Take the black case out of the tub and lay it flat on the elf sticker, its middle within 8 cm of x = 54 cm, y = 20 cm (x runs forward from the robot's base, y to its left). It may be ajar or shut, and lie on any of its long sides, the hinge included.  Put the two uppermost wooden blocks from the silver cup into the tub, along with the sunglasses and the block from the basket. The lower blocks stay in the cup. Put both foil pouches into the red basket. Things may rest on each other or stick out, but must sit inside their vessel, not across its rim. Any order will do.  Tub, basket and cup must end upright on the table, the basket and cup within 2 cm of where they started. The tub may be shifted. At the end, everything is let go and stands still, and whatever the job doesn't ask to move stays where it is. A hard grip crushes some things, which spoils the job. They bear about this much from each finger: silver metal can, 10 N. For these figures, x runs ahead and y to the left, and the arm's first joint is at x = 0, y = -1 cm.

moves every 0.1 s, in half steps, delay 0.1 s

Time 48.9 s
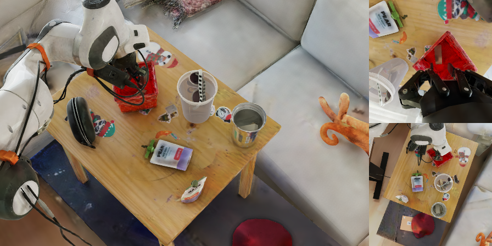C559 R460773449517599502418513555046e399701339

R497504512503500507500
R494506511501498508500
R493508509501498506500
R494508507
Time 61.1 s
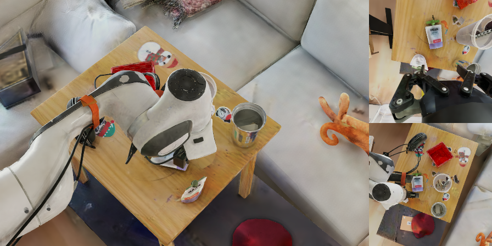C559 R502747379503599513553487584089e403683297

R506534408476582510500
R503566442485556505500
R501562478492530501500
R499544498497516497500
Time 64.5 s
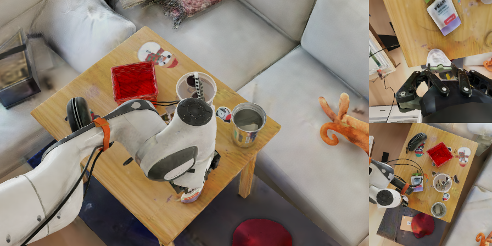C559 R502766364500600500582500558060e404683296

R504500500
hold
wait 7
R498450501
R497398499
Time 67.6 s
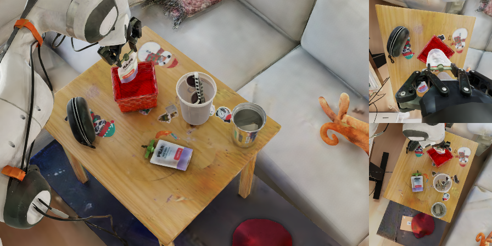C559 R456743450505599509564490576060e405701336

R496598526484500509490
R498598516487502510490
R494572507491502508490
R492548501496500506490
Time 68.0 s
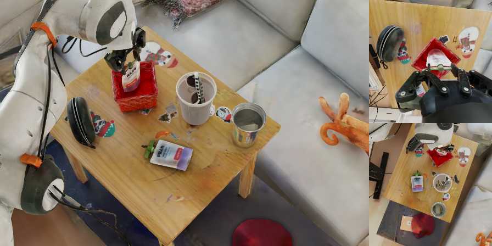C559 R457761454502600501565498576060e408710345

R489516500
R487496501
R485496500
R485496500
R485496500
R485496500
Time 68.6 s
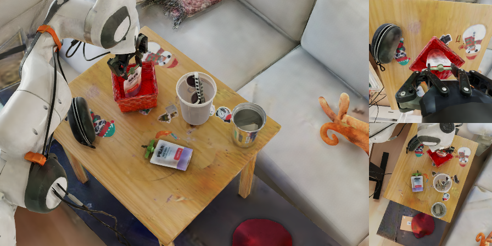C559 R457766455501600499565500576060e409712346

R486496497502500504529
R487496495501500502529
R489496494501500502529
R492494492500500500521
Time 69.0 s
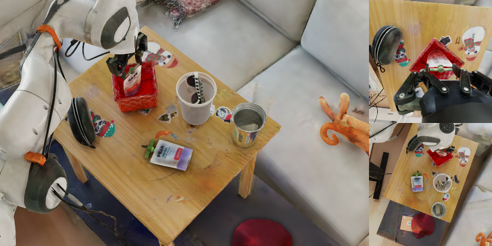C559 R456766455500600500565500576073e409711346

R495496493498500501511
R498496496
hold
hold
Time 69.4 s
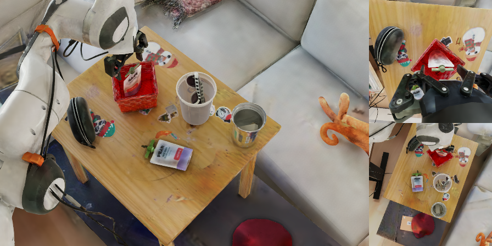C559 R455765455500600500565500576089e408710345

hold
hold
hold
hold
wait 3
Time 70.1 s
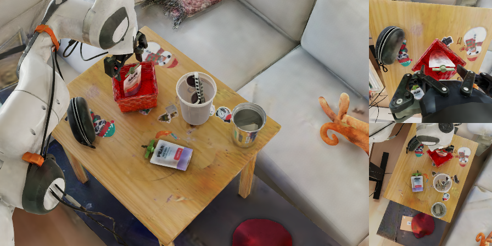C559 R455765454500600499565501576089e408710345

R503500503
R504500505
R503502503
R503502503
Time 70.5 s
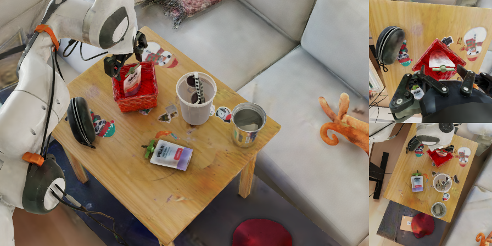C559 R455765454500600499565501576089e408710345

hold
hold
hold
hold
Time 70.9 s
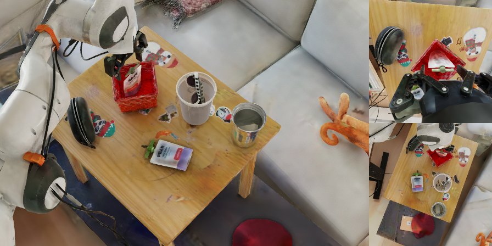C559 R455765455500600499565501576089e408711346

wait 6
R503454488504498494500
R507410475508494488500
R517428434500484474500
R513450429496484476500
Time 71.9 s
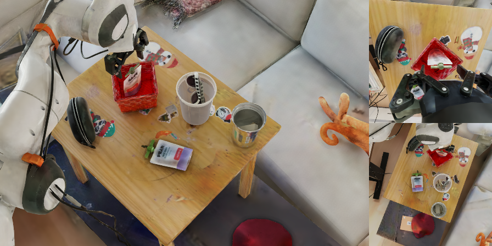C559 R457760454503600501564497576089e408709344

R513502390486474467500
R518542366479466461500
R524566339471460454500
R519574317467458455500
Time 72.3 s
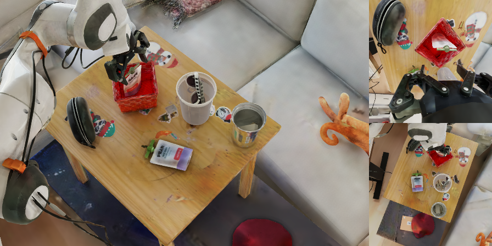C559 R463756442522597494557492582089e403699335

R512586303465456459500
R506602299466460467500
R503612302469464474500
R501626347480472485500
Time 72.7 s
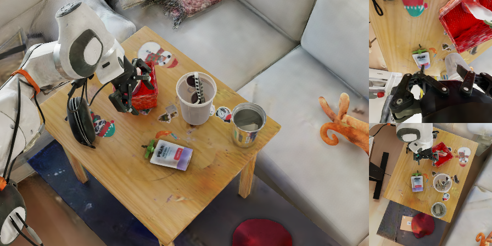C559 R470763419545587482543497590089e397689321

R498624396494478492500
R491586443501482497500
R486550473504486500500
R485516491506488499500
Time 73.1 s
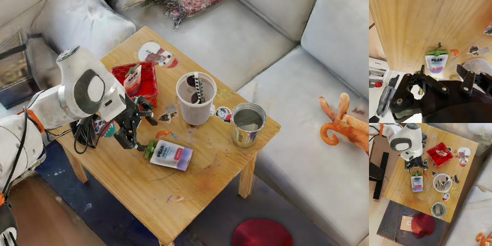C559 R472780403551583477536503593089e397686312

R487500499508490499500
R487496499508492499500
R487498499506492499500
R488500497504492500500
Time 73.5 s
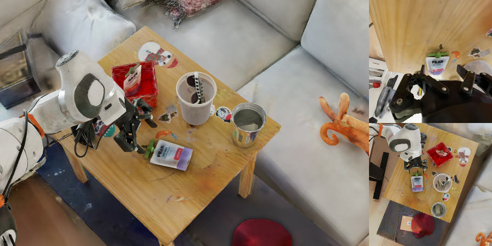C559 R472781403551583479535502594089e397685311

R489502496503494501500
R492502497
hold
hold
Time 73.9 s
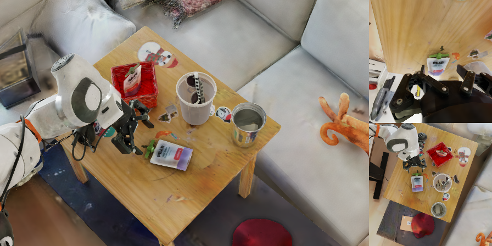C559 R470781402552584482532500595089e396684308

R503502503
R506500504
R506500504
R506500504
R504502505
R502500506
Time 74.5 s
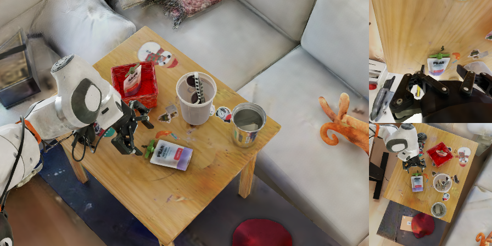C559 R470781402552584483532500595089e396684307

R502502506
R502502506
R502502506
R504500505
R503500503
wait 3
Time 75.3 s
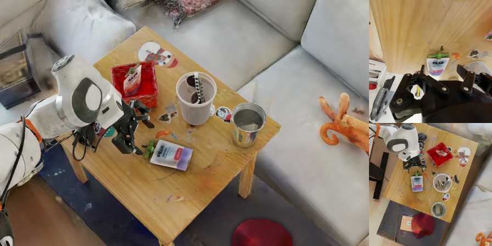C559 R471781402552584482532500595089e396684308

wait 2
R501518497
R503538497
R505554496
R506566493500498500500
R505562491
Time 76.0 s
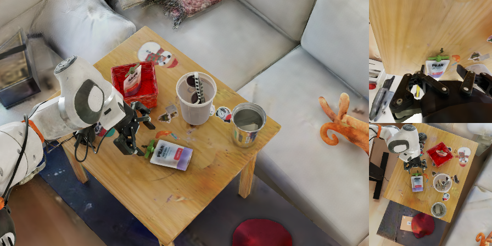C559 R471785403552584482531501595089e397685310

R504554489
R502534490
R500520491
R499510492506504499500
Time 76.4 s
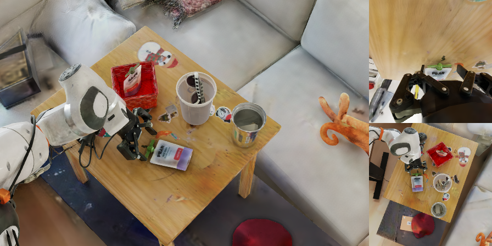C559 R472792403552584482529503596089e397686313

R499506492506504499500
R498504490
R498500490
R495498493502500499460
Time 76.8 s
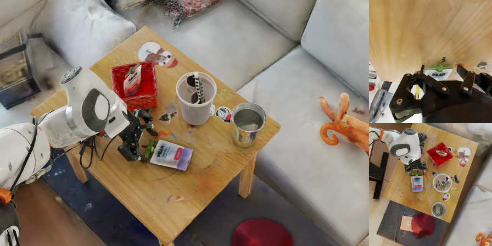C559 R473793402552584482531501595089e397686314

R494494496500500500460
R493494499500498500460
R495496498500500500460
R499498498500500500460
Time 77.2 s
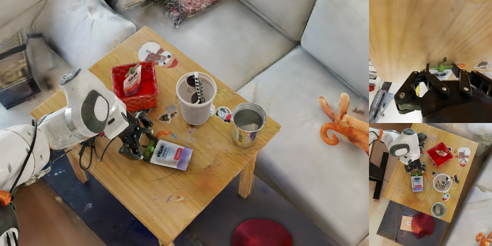C559 R472793402552584483531500595066e397686313

R501498497500500500460
R502498499500500500460
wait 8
R501448502502500504490
R501396502503502507490
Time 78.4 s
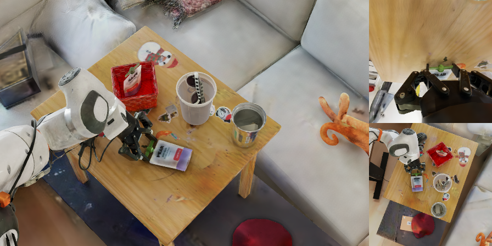C559 R472792401552584483531500595066e397685311

R498354501515506529490
R493332499524512551490
R487336506531514565490
R489346514536514572490
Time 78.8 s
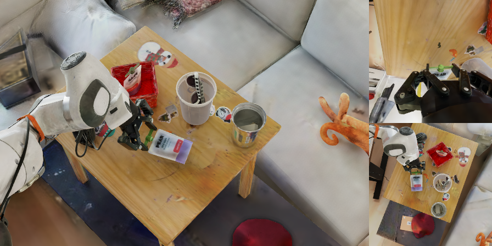C559 R472774402540591490535495593066e397683304

R480380550538514573490
R472410586538514573490
R467426619537512571490
R466430641536512572490
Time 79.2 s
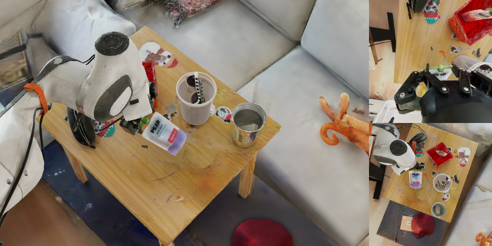C559 R469753406505599510547489587066e399683300

R470424652534510573490
R475416657534510573490
R479408657534508573490
R478404656536508572490
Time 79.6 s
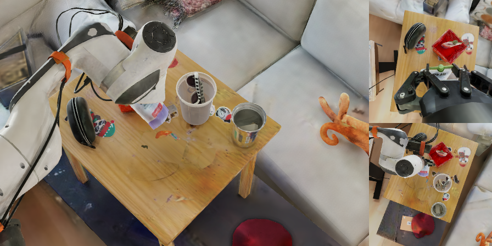C559 R463740424471591531559491580066e405687311

R476446656530506563490
R472488656525506557490
R474550625513502540490
R475592594507498525490
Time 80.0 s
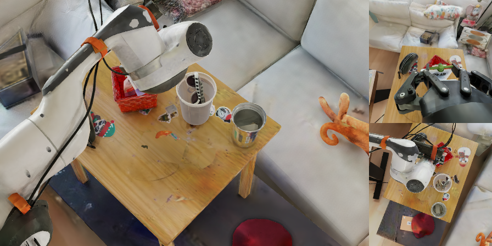C559 R461731442449571548565496576066e413694323

R484610559502498514490
R490612542503498507490
R490612528505498507490
R488614523507498506490
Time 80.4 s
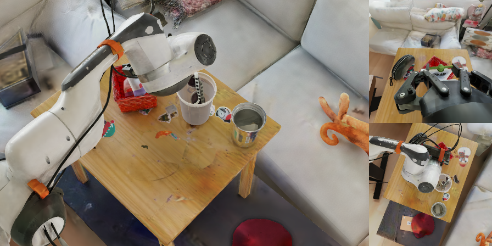C559 R460747449444569547565501576066e416700329

R486594519507500506490
R486576519507500506490
R486544517506500504490
R486522517506500504490
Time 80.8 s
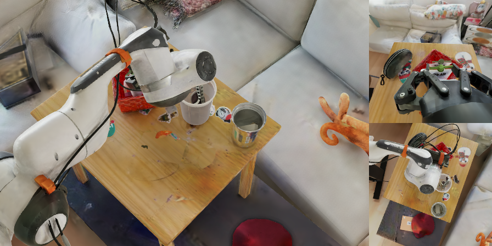C559 R460760450444568547565501576066e417701330

R486510519506500504490
R486506519506500504490
R486506519506500504490
R486506519506500504490
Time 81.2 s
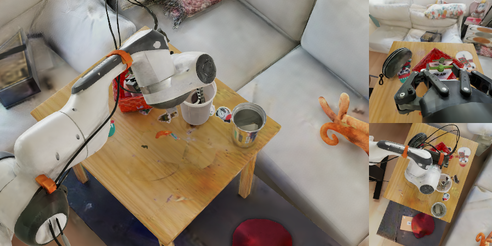C559 R460762450443568547565501576065e417701331

R487508516503500503524
R492508512503500501524
R497506508500500500524
R502504504500500500516
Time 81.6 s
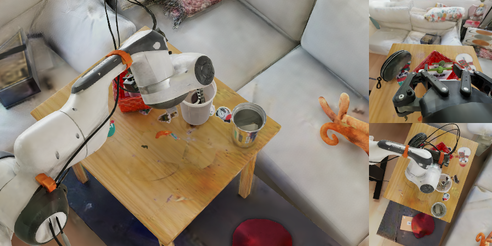C559 R458762452442566549565500576078e416701331

R504504500500500500506
R506504498
R506502498
hold
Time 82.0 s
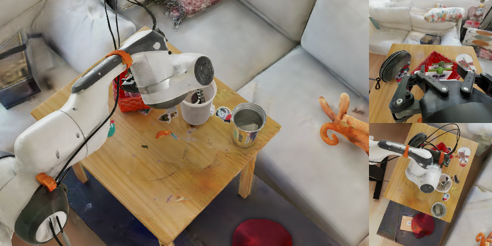C559 R458762452442565549565500576089e416701331

hold
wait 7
R509470492
R519440483
R525412463
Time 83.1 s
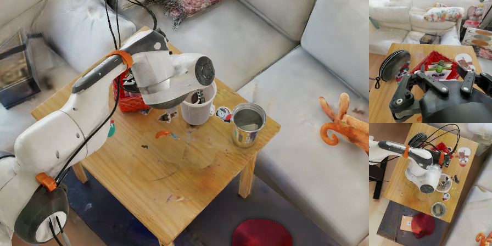C559 R459762452443566549565499576089e416701331

R525392443
R520386415
R512388392494500502500
R502422410493500503500
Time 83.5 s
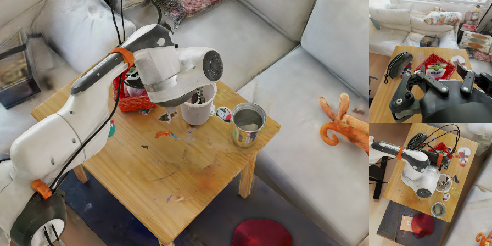C559 R463748446443565551565497576089e417699328

R494458435492500501500
R487490460490500502500
R484510474490500502500
R486514478490500502500
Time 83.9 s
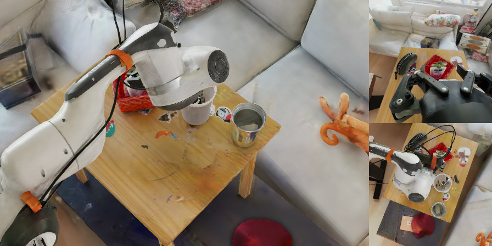C559 R465739439443564551565496576089e416695323

R487510480490500502500
R486502482493500503500
R490496487
R493492490
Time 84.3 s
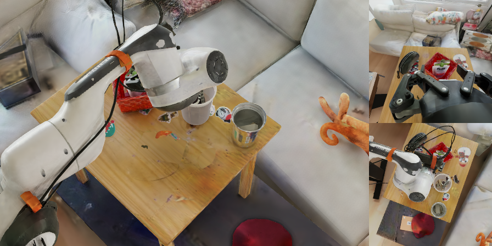C559 R464741438443566549565500576089e415695322

R499494494
R502498495
R504500498
R503502501
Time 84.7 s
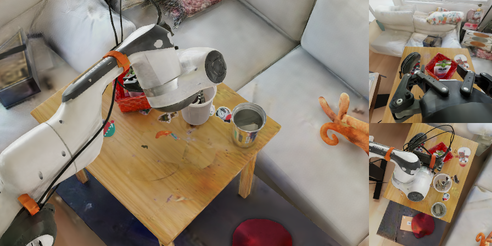C559 R463740437442566549565501576089e415694321

R502502504
R502502504
R502502504
R503502503
R503502503
R503502503
R503502503
R503502503
R503502503
R503502503
R503502503
R502500504
hold
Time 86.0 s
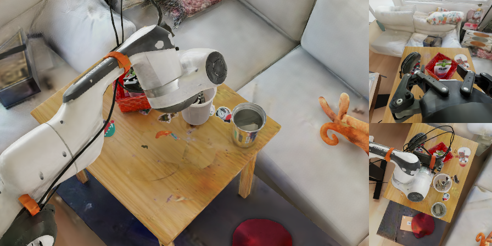C559 R463740436442566549565501576089e415694321

hold
R502498504
R502498504
R502498504
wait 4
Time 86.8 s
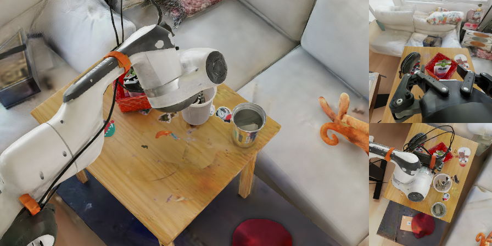C559 R463740437442566549565501576089e415694321

hold
hold
hold
hold
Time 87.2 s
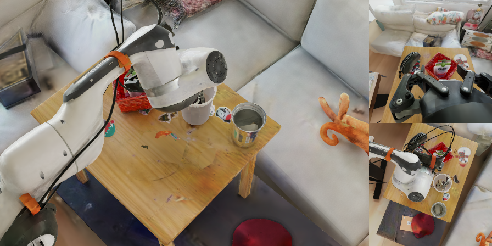C559 R463740437442566549565500576089e415695321

done
